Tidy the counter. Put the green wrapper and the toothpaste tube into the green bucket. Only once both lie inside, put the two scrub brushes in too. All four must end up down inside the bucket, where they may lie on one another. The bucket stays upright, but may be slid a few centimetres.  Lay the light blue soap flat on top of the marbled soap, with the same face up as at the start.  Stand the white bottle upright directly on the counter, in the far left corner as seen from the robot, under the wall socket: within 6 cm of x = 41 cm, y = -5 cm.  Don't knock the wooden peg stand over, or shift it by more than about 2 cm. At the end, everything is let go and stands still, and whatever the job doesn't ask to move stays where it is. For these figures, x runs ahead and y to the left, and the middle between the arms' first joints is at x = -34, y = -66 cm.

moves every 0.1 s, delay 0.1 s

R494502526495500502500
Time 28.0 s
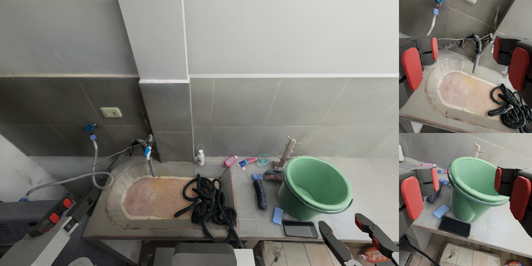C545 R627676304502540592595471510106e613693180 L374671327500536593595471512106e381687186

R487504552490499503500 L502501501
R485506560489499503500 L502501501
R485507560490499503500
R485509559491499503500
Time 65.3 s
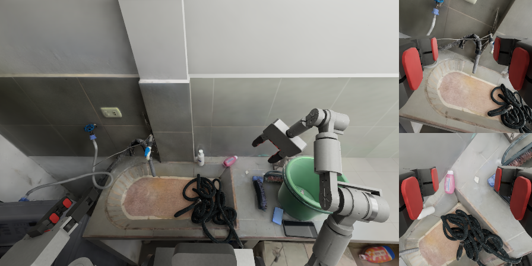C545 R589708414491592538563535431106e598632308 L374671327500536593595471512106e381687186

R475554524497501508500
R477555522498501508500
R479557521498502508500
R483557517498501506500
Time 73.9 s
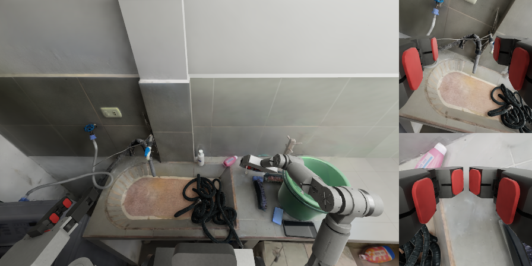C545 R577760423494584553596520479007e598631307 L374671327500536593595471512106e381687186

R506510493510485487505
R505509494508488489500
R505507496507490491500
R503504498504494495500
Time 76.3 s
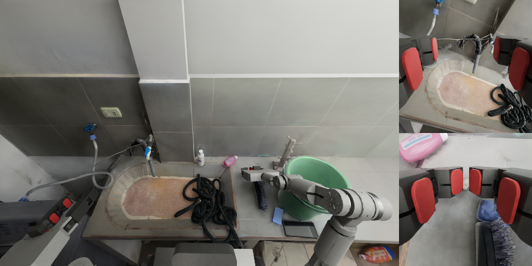C545 R580765419497577564600500505010e601629304 L374671327500536593595471512106e381687186

R500500500500500500505
R500500500500500500505
R500500500500500500505
R500500500500500500505
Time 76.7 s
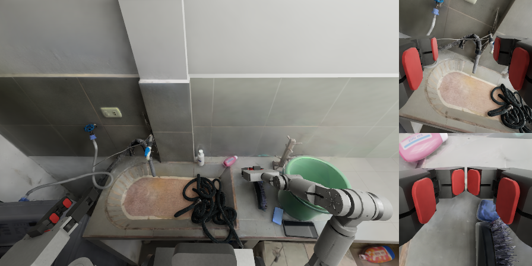C545 R580765419497577564600500505003e601629304 L374671327500536593595471512106e381687186

hold
hold
R500500500500500500505
R500500500500500500505
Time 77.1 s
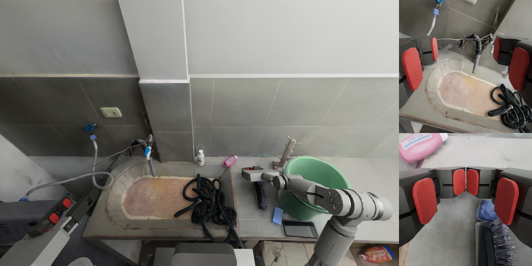C545 R580765419497577564600500505003e601629304 L374671327500536593595471512106e381687186

R500500500500500500505
R500500500500500500505
hold
R500500500500500500505
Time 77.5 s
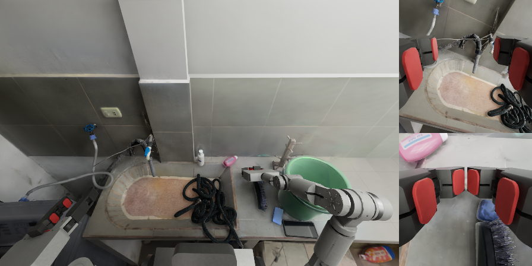C545 R580765419497577564600500505004e601629304 L374671327500536593595471512106e381687186

R500500500500500500505
R500500500500500500505
hold
R500500500500500500505
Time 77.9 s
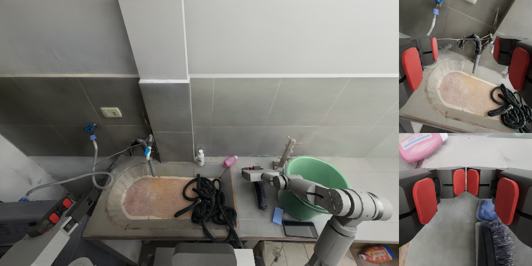C545 R580765419497577564600500505003e601629304 L374671327500536593595471512106e381687186

R500500500500500500505
hold
R500500500500500500505
R500500500500500500505
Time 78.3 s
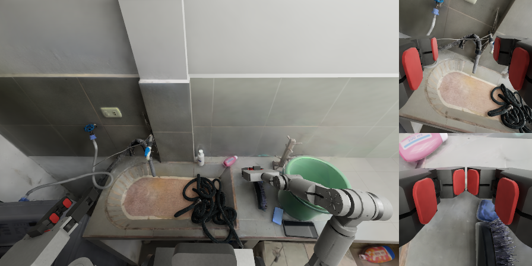C545 R580765419497577564600500505007e601629304 L374671327500536593595471512106e381687186

hold
R500500500500500500505
R500500500500500500505
R500500500500500500505
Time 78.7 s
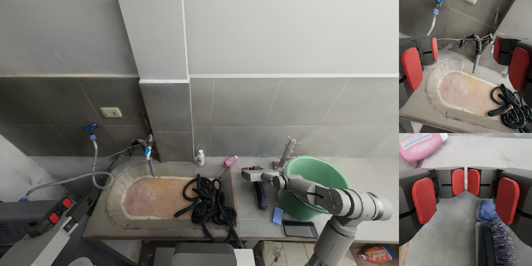C545 R580765419497577564600500505004e601629304 L374671327500536593595471512106e381687186

hold
R500500500500500500505
R500500500500500500505
hold
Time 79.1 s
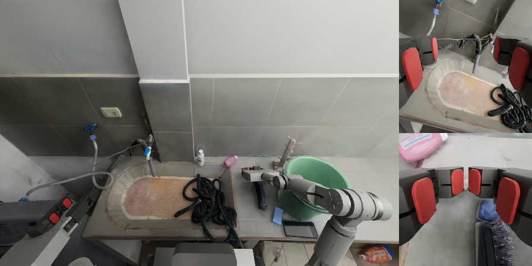C545 R580765419497577564600500505006e601629304 L374671327500536593595471512106e381687186

R500500500500500500505
R500500500500500500505
R500500500500500500505
R500500500500500500505
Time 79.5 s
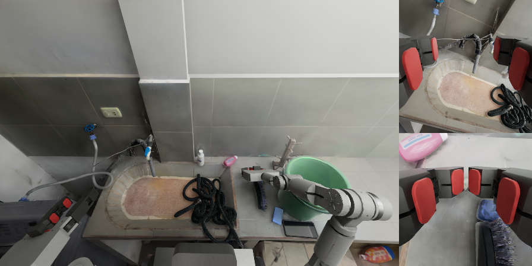C545 R580765419497577564600500505009e601629304 L374671327500536593595471512106e381687186

R500500500500500500505
R500500500500500500505
R500500500500500500505
R500500500500500500505
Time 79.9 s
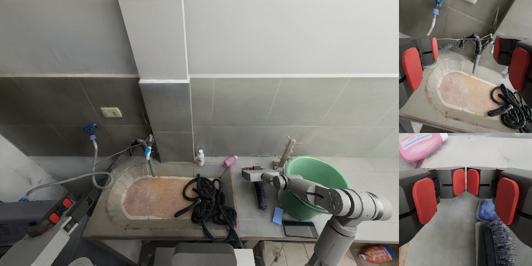C545 R580765419497577564600500505003e601629304 L374671327500536593595471512106e381687186

R499500500500500500505
R500499500500500500505
hold
R500500500500500500505
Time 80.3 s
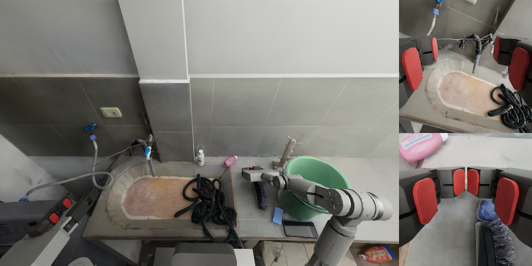C545 R580765419497577564600501505005e601629304 L374671327500536593595471512106e381687186

hold
hold
R500500500500500500505
R500500500500500500505
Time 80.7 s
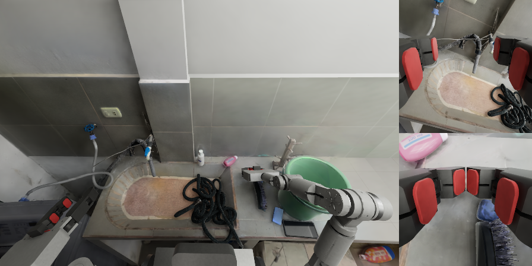C545 R580765419497577564600500505003e601629304 L374671327500536593595471512106e381687186

R500500500500500500505
R500500500500500500505
R500500500500500500505
R500500500500500500505
hold
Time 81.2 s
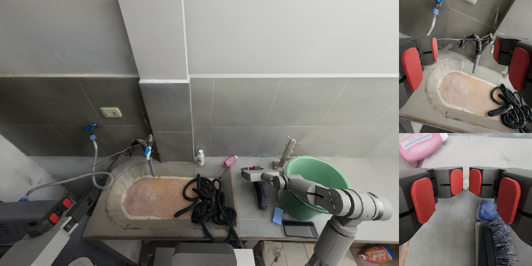C545 R580765419497577564600500505008e601629304 L374671327500536593595471512106e381687186

hold
R500500500500500500505
R500500500500500500505
R500500500500500500505
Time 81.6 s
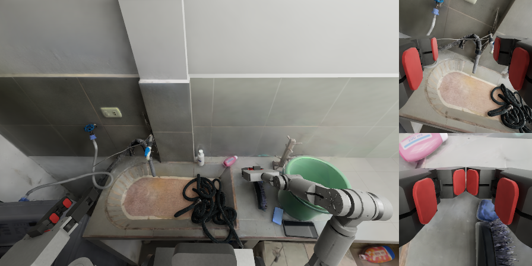C545 R580765419497577564600500505003e601629304 L374671327500536593595471512106e381687186

R500500500500500500505
R499506498
R499512496500500500505
R500513497500500500505
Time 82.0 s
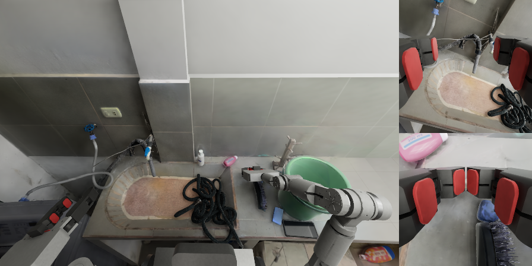C545 R580766419496576565600500505004e601630305 L374671327500536593595471512106e381687186

R500511497500500500505
R500508498
R500506499
R500505500500500500505
